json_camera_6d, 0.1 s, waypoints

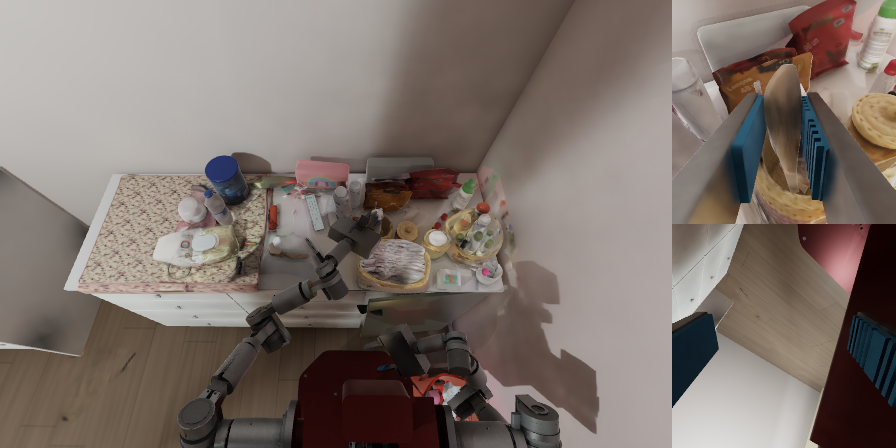R 125 435 1053, -67 43 61, 50 86 -5, 74. L 120 -19 1091, 51 -46 73, 84 47 -28, 19. Camera 1128, -2 -48 -88
{"right": {"position": [0.125, 0.435, 1.053], "rotation": [0.546, -0.276, 0.791, 0.505, 0.862, -0.047], "gripper": 0.074}, "left": {"position": [0.120, -0.019, 1.091], "rotation": [0.217, -0.750, -0.625, 0.835, 0.474, -0.279], "gripper": 0.019}}

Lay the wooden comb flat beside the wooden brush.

{"right": {"position": [0.126, 0.434, 1.053], "rotation": [0.552, -0.274, 0.788, 0.498, 0.866, -0.048], "gripper": 0.074}, "left": {"position": [0.115, -0.036, 1.053], "rotation": [0.217, -0.745, -0.630, 0.834, 0.477, -0.278], "gripper": 0.000}}
